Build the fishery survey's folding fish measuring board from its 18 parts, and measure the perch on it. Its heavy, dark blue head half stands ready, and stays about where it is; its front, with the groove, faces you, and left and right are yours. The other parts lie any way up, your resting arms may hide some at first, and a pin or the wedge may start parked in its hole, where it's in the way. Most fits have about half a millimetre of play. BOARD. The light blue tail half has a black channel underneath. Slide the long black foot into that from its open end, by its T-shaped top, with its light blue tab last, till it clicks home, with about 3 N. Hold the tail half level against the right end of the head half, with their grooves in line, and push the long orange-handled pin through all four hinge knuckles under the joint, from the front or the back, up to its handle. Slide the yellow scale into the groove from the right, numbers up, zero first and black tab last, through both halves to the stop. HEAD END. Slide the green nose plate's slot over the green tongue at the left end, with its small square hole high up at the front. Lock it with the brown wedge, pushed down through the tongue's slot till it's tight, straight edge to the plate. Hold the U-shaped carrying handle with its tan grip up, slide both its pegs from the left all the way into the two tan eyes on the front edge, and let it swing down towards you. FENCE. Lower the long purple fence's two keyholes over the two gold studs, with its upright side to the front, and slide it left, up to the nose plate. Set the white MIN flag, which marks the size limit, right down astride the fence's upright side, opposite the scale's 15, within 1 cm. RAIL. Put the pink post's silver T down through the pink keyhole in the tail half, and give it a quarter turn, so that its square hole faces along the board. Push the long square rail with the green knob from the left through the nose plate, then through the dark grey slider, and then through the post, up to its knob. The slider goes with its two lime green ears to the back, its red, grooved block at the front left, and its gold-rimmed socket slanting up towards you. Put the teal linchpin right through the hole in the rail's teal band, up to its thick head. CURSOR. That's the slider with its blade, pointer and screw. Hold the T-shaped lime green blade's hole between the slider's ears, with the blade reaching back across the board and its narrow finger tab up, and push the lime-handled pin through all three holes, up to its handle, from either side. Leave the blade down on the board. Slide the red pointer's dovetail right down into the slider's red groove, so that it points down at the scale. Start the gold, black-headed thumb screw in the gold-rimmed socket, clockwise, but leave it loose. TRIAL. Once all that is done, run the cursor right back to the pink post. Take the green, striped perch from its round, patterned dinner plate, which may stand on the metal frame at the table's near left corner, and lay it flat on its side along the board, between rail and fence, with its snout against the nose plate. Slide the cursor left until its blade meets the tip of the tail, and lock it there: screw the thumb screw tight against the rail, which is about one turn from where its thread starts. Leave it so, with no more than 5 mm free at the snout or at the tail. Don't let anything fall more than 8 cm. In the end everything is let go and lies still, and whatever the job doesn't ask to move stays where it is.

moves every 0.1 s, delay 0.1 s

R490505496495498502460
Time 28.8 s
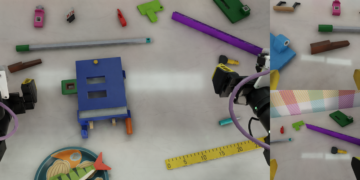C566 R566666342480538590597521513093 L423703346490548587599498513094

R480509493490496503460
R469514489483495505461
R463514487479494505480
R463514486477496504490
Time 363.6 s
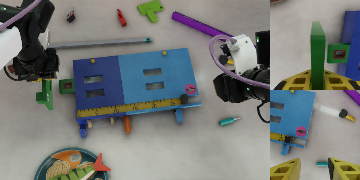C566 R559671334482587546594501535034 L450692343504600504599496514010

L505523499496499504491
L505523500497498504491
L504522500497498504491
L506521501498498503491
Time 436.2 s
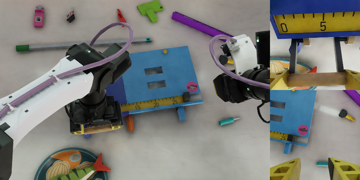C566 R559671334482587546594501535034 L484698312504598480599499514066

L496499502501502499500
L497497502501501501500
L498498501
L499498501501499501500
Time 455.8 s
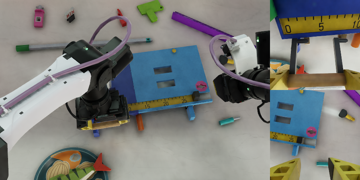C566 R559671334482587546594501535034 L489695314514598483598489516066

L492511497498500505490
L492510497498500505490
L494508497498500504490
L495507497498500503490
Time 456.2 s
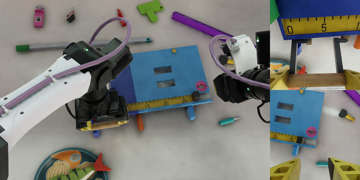C566 R559671334482587546594501535034 L488695314513598484598490516066

L495507497498500503490
R501505504499493497516 L489504496498501504490
R502510508497486494516 L483501494497501505490
R504515511495479492509 L475502491495502507490
R505516513494476492500 L468503487493503509490
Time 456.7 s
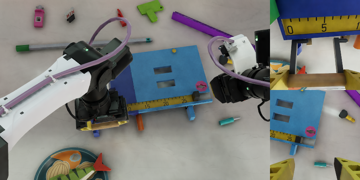C566 R560673336482588544591498540049 L488695314513598484598490516066

R503515511494473493500 L464503486492503511490
R501515508494471494500 L466499486492503509490
R500516507494470496500 L482493490495503504490
R500517506493470497500 L486493490495502503490
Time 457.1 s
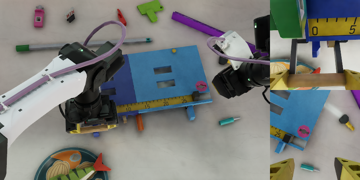C566 R562678341482592536580492560050 L481698312505598480599498515066

R500517506493470498500 L486493490495502503490
R499517506493469499500 L486493490495501503490
R499517504493469500500 L486493490495501503490
R499518503493469502500 L486493490495501503490
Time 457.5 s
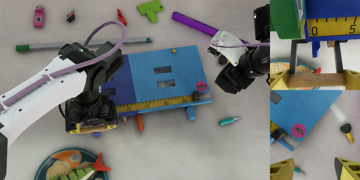C566 R564683346479594527561491579050 L481698312505598480599497514066

R500519502493469503500 L487493490495500503490
R499519502493469504500 L487493490495500504490
R499519501493469505500 L488493490496500504490
R498519500493469507500 L488493490496500504490
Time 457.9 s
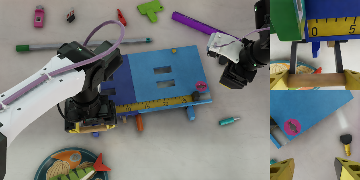C566 R565689351475595517536493593050 L481698312506598479599497513066

R498519499494469508500 L489494490496499504490
R498520498493470509500 L491494491497500504490
R498520498494470510500 L494495492497500503490
R497519498494470512500 L496497494
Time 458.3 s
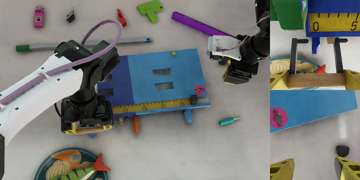C566 R567695356470595508509495599050 L479697311504597477599499513066

R492520492494477511500 L498498496
R488519487493484509500 L499499498
R484517483492489508500
R484517484492492507500
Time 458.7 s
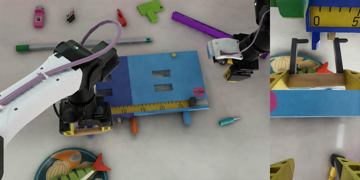C566 R567700359465594502489494599050 L478696310503597475599500513066

R487516484491495507500
R486516484492497507500
R485516484492498506500
R484518485492498506500
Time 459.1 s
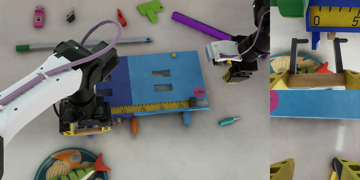C566 R567702358464593500486494599050 L478696310503597475599500513066

R484517487493498506500
R484517489494498506500
R485516488493499506500
R486514488493499505500
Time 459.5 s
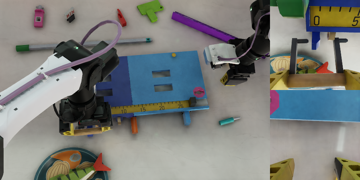C566 R566704358464593500485495599050 L478696310503597475599500513066

R487512488493499505500
R487512487493499505500
R488511487492499505500
R488511487492499505500
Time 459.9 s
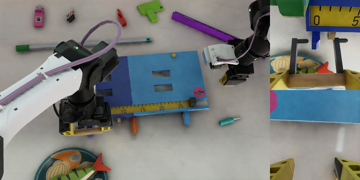C566 R565704358464593500485494599050 L478696310503597475599500513066

R489509489493499505500
R492505490494499504500
R496501491496500502500
R499499493497500501500
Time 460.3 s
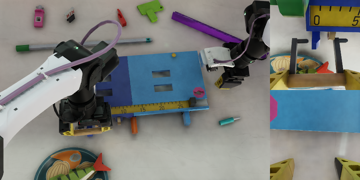C566 R562707356460592496484498599050 L478696310503597475599500513066

R500499494
R500498497
R501498499
hold
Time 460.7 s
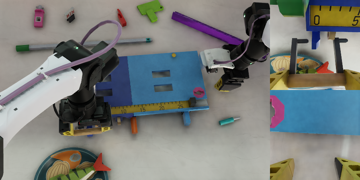C566 R562707355459591493484500599050 L478696310503597475599500513066

hold
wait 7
R497499497501502500500 L502501503501502499490
R494499493501503500500 L504502506501504498490
R491498490501504500500 L504502506501503498490
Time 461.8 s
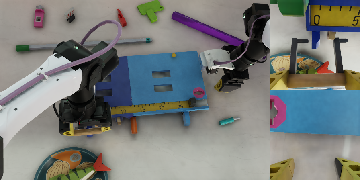C566 R562709353459591491485503599050 L478696310503597475599500513066

R489491496505505500500 L504501506501502498490
R488487502508505500500 L505502506
R489488504508506500500 L505502506
R490490507508505500500 L505502506
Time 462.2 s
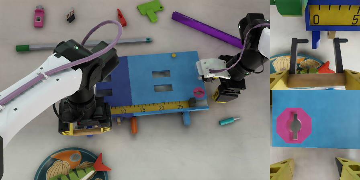C566 R559709347460591489488507599050 L478696310503597475599500511066

R490492510507503500500 L505502506
R491492512507502500500 L505502506
R491492512507502501500 L505503506
R491491512507501501500 L507504507502500497490
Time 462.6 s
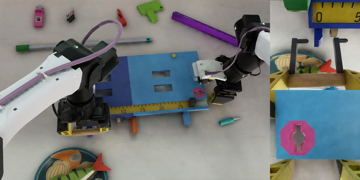C566 R557709346460591490490506599050 L476695309500597474599503510066

R491491512507501501500 L513505510503500494490
R490491511507500501500 L514505511503500494490
R490491512507500501500 L514505511503500494490
R489491512507500501500 L513504510503500494490
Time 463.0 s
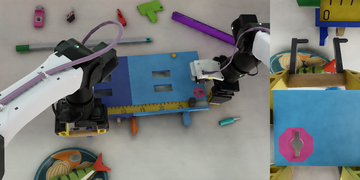C566 R556709346460591490490506599050 L475696309498596473599505510066

R487491512507499501500 L511503509504500494490
R486491513507499501500 L510502508504500495490
R484491513508498501500 L509502508504500495490
R484490513508498502500 L506501507503500497490
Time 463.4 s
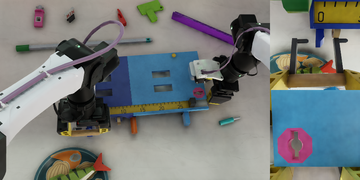C566 R556709346461592490491507599050 L477696309500596473599503510066

R485490513508498502500 L505501507503500498490
R485490513508498503500 L503501506503500498490
R484490513508498503500 L501501503
R484490513508497503500 L495499495498500502490
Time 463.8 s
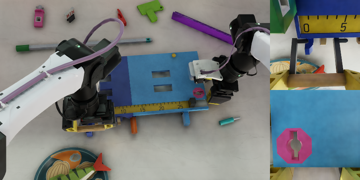C566 R555710346462592490492507599050 L480697313505597478599497510066

R484490513508497503500 L492499492497500503490
R485490513508498503500 L492499492496500504490
R486490511507498504500 L492498492497500503490
R488490509505499505500 L492498492497500503490
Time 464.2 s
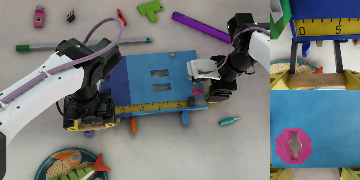C566 R554710347463593493490504599050 L480697313506597478599496510066

R491491506503500505500 L493499493497500503490
R491491505503500505500 L494499494498500503490
R492491505503500505500 L496499496
R492492505502500505500 L498500498
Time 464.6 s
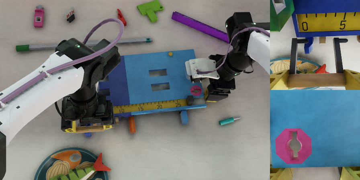C566 R554709348463593494489502599050 L479697312504597476600499510066

R493493504501500504500
R494494502501500504500
R496496501
R498498499
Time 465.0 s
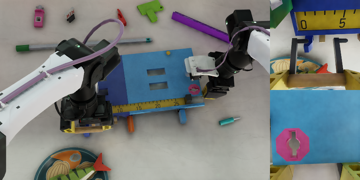C566 R552708349461592496489500599050 L478697311503597476600500510066

R499499498
hold
hold
hold
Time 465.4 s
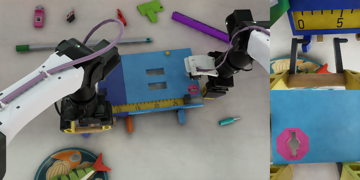C566 R552707349460591496489500599050 L478697311503597476600500510066

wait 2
R501501498
R501501498
R501501498
R501501498 L502501502500498499490
R501501498 L504503504500497498490
R501501498 L505503504500497498490
R501501498 L508503503500497498490
R501501498 L510504504500497498490
R501501498 L510504504501498498490
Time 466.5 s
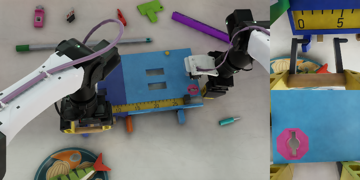C566 R551707349459591496489499599050 L478697311503597476599500511066

R501501498 L509504504
R501501498 L508504505
R501501498 L509504505
R501501498 L508504505
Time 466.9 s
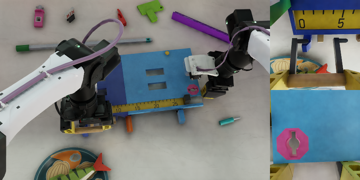C566 R551707349459591496489499599050 L478697311503597476599500512066

R501502498 L508504505
R501502498 L508504505
R501501499 L507503504
R501502499 L506501503
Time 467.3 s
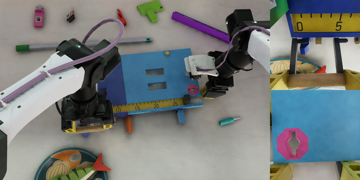C566 R551707349459591496489499599050 L479698312503597477599500513066

R501502499 L505499502
R501502499 L505497501
R501501499 L503497501
R501501499 L502498500
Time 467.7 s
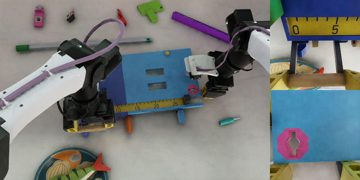C566 R551707349459591496489499599050 L480698313504597477599499513066

R501502499
R501501499
hold
L501500499
L503500499
L504500500
L504500500
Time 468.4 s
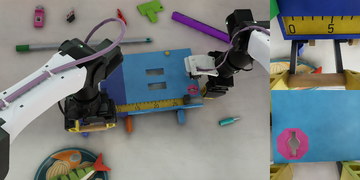C566 R551707349459591496489499599050 L481698313505597477599498513066

L502501500
hold
hold
hold
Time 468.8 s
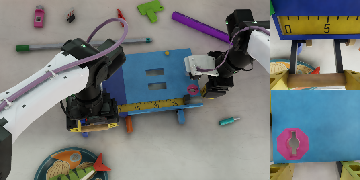C566 R551707349459591496489499599050 L482698313505597477599498513066

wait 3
L502500500
L505500500
L506500500
L506500500
L506500500
L506500500
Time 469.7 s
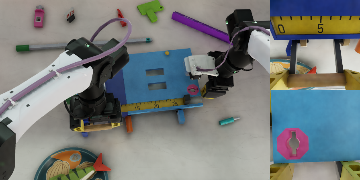C566 R551707349459591496489499599050 L484698313505597477599498513066

L504500500
hold
hold
hold
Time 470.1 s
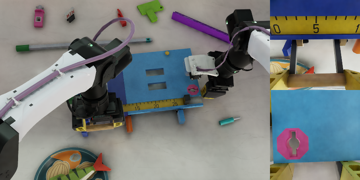C566 R551707349459591496489499599050 L485698313505597477599498514066

R508498500 L501502498506500501508
R516496501 L501503497513500502500
R520486502 L500505496519500502500
R523478505 L500506496523500502500
R525472507503500498500 L501506497524499502500
